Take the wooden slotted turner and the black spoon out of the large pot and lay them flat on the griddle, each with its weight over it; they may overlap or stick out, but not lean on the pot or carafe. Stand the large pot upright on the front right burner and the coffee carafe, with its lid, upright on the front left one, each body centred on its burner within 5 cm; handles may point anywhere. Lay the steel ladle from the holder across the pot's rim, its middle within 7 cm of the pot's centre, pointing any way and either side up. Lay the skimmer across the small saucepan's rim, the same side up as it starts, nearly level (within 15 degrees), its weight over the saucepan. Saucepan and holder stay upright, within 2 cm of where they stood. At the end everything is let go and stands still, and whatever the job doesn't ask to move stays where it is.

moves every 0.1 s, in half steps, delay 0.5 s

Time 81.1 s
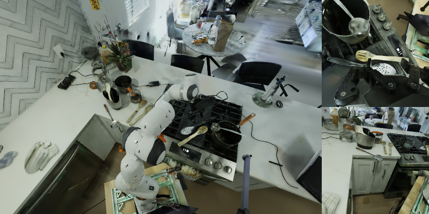C555 R565720375524588459421494440073e480652306

R310554507538506519500
R312554508538508519493
R313554506537508520500
R313552506535508519494
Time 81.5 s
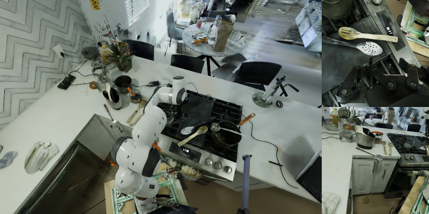C555 R538726380515595472421495439066e474647293

R315552506535508519500
R315550506535508519492
R318550505534508521500
R319550503534508521493
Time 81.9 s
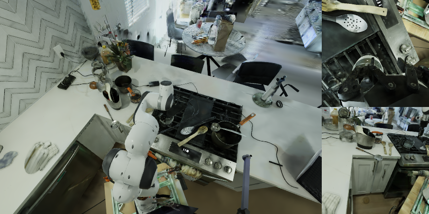C555 R511732385505599488421497439058e470644281

R321548504533508523500
R324548504533508523493
R325546505533510523500
R328546504531510522494
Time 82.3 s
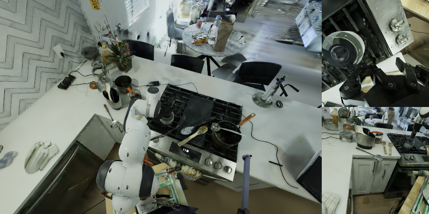C555 R484738390496600503420498439050e468644272

R330546505531510522500
R333546507530508521493
R337548509528508520500
R346550513526508519494
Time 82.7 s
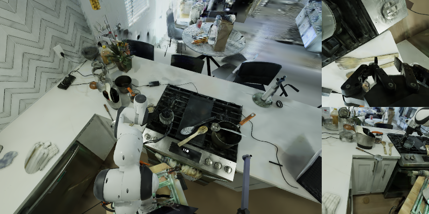C555 R456744394485597519420499440043e468644268

R357550515524510517500
R388544513518510513500
R417538512514508511500
R440526513512506507500
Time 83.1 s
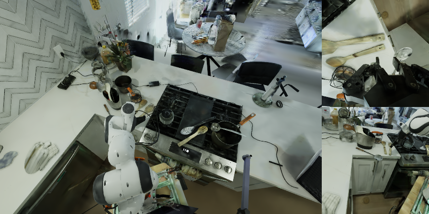C555 R428748397475591534420500440036e466644270

R452518517513504506500
R475512513510504504500
R494510510507502500500
R509506508
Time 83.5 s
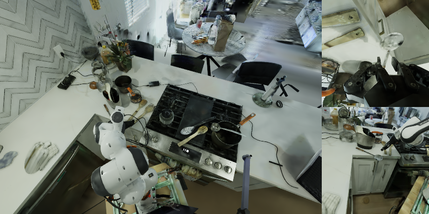C555 R405754399468584544418500442031e462644280

R517504506
R518502502
R517502499
R514504497
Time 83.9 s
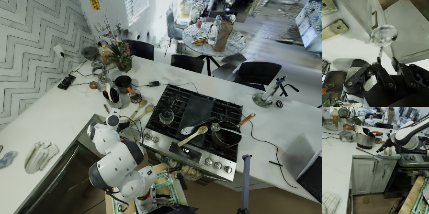C555 R396757400465580548418498443031e458645286

R511506493
R507506493
R504504493
R503500495
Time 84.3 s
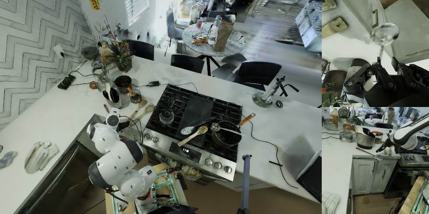C555 R396757402465580549418499443031e457645287

hold
hold
R501496498
R501496498
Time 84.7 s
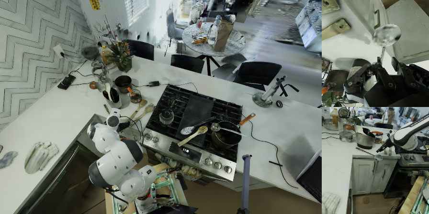C555 R397757402466580550417500444031e457645287

R501496498
R501496498
R501496498
hold
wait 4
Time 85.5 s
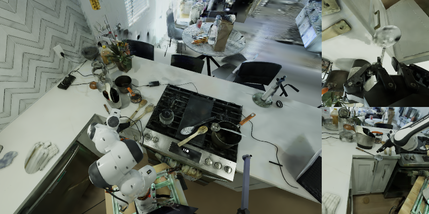C555 R397757401467580550417501444031e457645287

hold
R490512508499502497500
R482522514500502496500
R468544529504504490500
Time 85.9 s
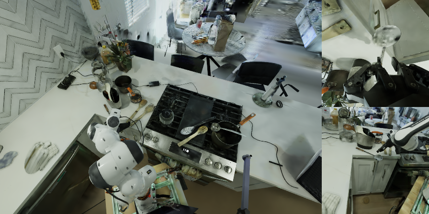C555 R397757401466580550417501444031e457645287

R455568545506506487500
R456576553504508490500
R455576557501506494500
R464560555502506497500
R471544550
R478532543
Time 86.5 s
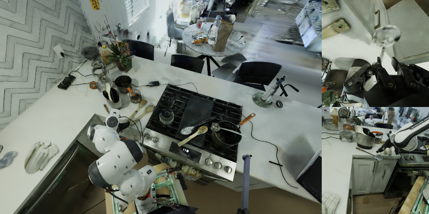C555 R396759402468580551418503443031e456646289

R481526535
R482518529
R482514522
R484512518
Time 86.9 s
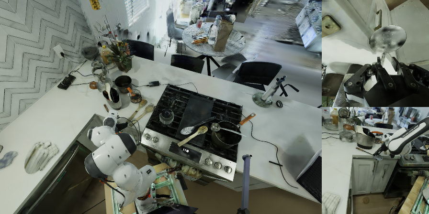C555 R392768406472581552417507444031e448649297

R483510516
R485510517
R485510517
R489510514
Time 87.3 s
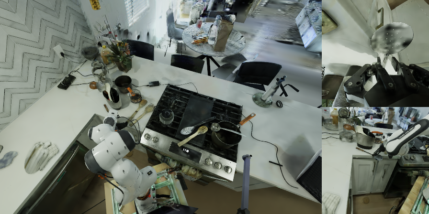C555 R391770409473581552417508445031e446651301

R492510509
R496506507
hold
hold
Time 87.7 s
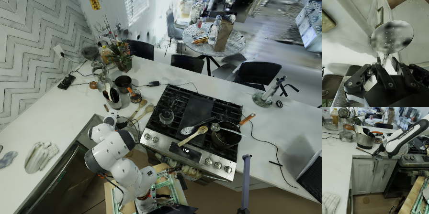C555 R391771409473581553417507445031e446651302

R502500497
R503500495
R502500497
R502500497
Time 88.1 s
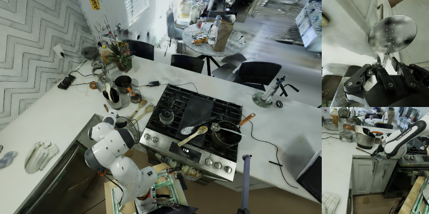C555 R389772411473580553416507446031e445652304

R503500495
R502500497
R500500496
R503500495
R501500494498500499469
R503500495498500499469
R504502498498500499472
R512502500498502499482
R518502504499502497491
R518502504499502497491
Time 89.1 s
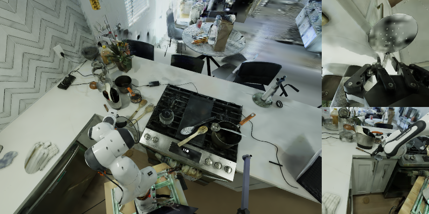C555 R389772411472580553416507446030e445652304

R518502504498502499491
R518502504
R518502504
R518502504
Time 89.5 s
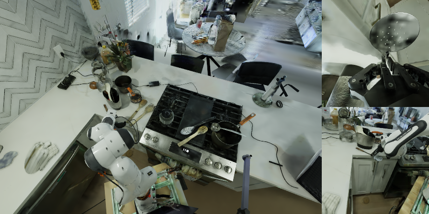C555 R387771410472580553417507445010e445652303

R518502504
R518502504
R517502503
R517502503
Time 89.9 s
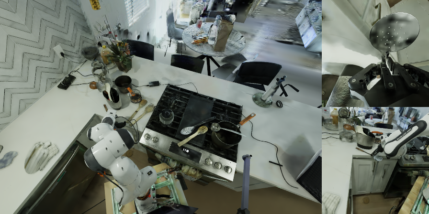C555 R387771410472580553417507445010e444652303

R516502505
R516502505
R516502505
R514502504
R514502504
R507504500
R493506493
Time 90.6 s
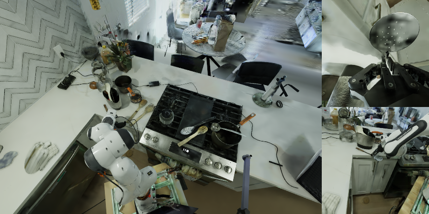C555 R387771410472580552417506445010e445652303

R484506488
R484506488
R484506488
R486506489
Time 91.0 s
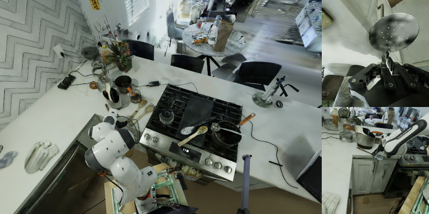C555 R391771412473580553415506447010e445652303

R487506490
R493504493
R497504498
R497504498
R497492493
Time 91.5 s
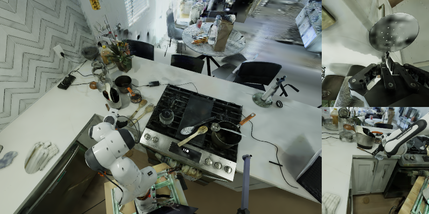C555 R391771412473580553416507447009e446652303

R497478489
R500458474
R505438458
R510424445501498510491
R510428457502502513491
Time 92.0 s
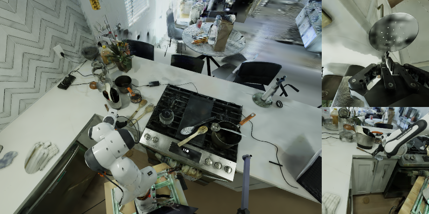C555 R390771411473580553416507446009e445652303

R508440472500502514491
R506452490502504513491
R502458504501504510491
R499462509502504508491
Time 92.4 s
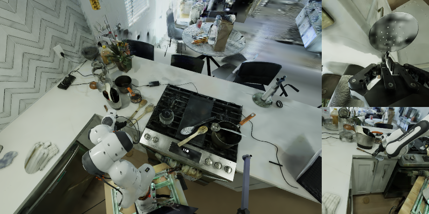C555 R390770408474581552418510444009e445651299

R497462512502504508491
R497466512502504508491
R497474508501502506491
R497486505
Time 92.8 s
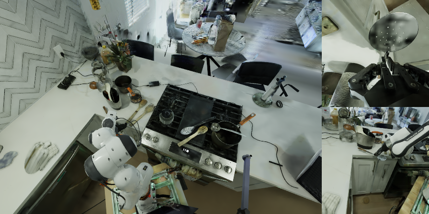C555 R391766402472581551418507443009e450648294

R496496502
hold
R499506502
R501504503
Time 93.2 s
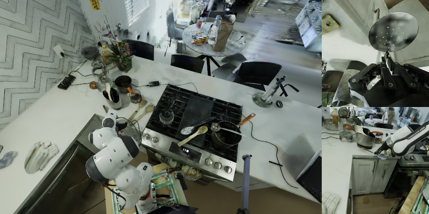C555 R391762403470580552417505444009e452647293

R501504503
R501504503
R501504503
R502504504
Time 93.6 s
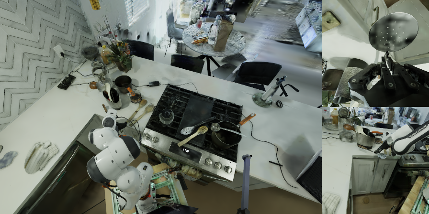C555 R391761403469579552417504444009e453647292

R502504504
R502504504
R500502504
hold
R500498504
R500496504
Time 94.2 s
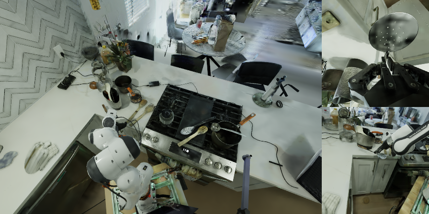C555 R391761403469580552417505444009e453647292

R500496504
R500498504
hold
hold
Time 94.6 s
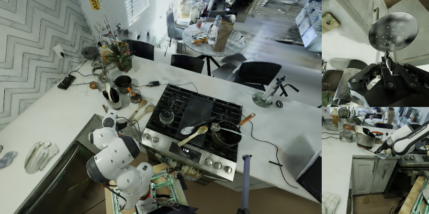C555 R391762403469580552417505444009e453647292

hold
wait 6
R500486493498500503491
R501474487496498507491
R504450474493496512491
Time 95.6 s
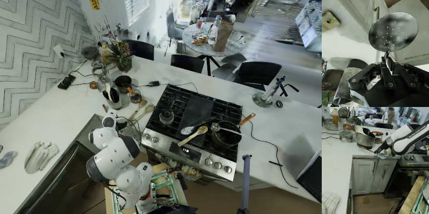C555 R391761404470580552417505444009e453647292

R505428461487494518491
R509410451483492520491
R511398444482490522491
R514388443483490520491
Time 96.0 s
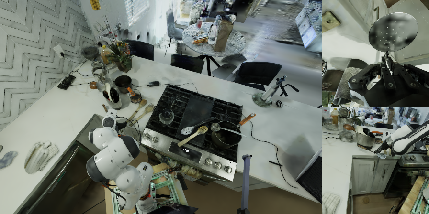C555 R391761404469579552417505445009e453647292

R516384444484490518491
R517380449485492517491
R516376456487494513491
R522372476489498510491
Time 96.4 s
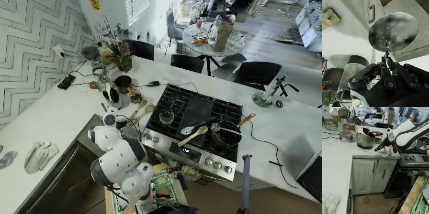C555 R391753402464579549417496444009e460645288

R526372492490502505491
R545390533493512500491
R559408567494520494491
R574444605498528487491
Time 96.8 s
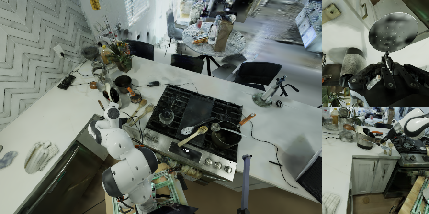C555 R392736398455578542420485442009e473644278

R580472629500532481491
R582496649502536478491
R579508662501538475491
R568516671500538477491
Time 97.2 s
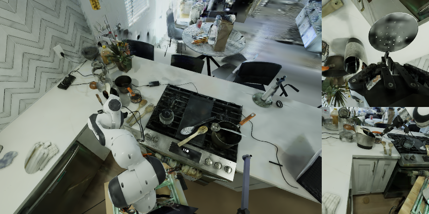C555 R396716400452577542420480444009e479645271

R559518678502536478491
R543528684503534480491
R529536689503532483491
R507550690501528487491
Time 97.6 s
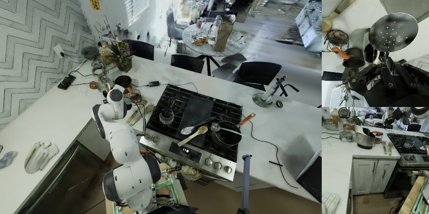C555 R409708418464578551411487456009e473645275

R490560691502526489491
R473570688501522491491
R460576682499520494491
R455576672498516496491
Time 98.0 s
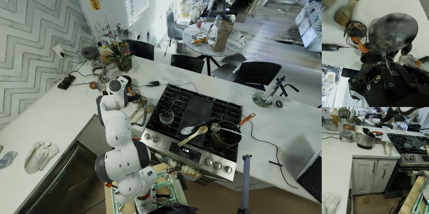C555 R418710441480580557404496472009e462646292

R450572664498514499491
R454564639498512499491
R456556616499510497491
R465542584499506497491
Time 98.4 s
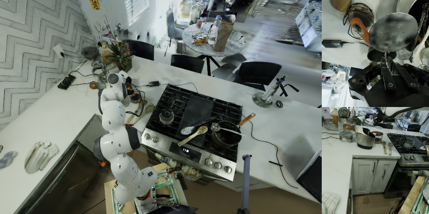C555 R417719466490579560401500484009e450656313

R469528558
R478512536
R486502519
R492496509
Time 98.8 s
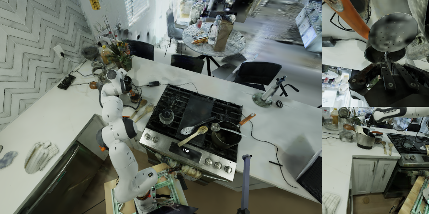C555 R412730487494580560401500490009e442673332

R493496503
R494496499
R495500497
R494500499
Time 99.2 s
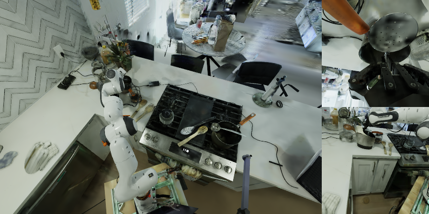C555 R408736495495580560400501491009e440685340

R497502498
hold
hold
hold
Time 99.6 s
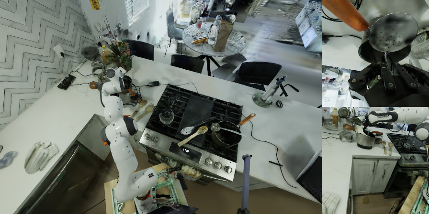C555 R408735496496580560400501492009e440686341

hold
hold
hold
R501508503
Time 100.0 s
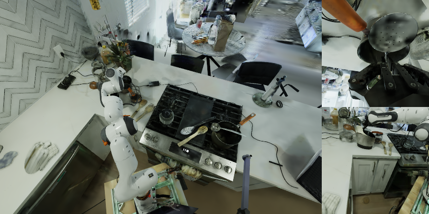C555 R407735496496580559400501492009e439687342

R500516504498502499491
R500528507
R501536510497504498491
R501534510
R503528511
R504516509
R507506507
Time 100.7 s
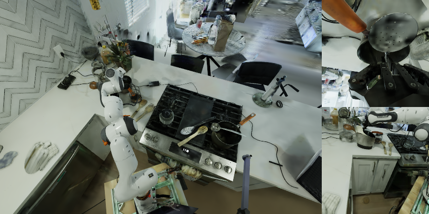C555 R407737496496581559400501492009e439688342

R507498507
R509498505
R509498505
R507500504
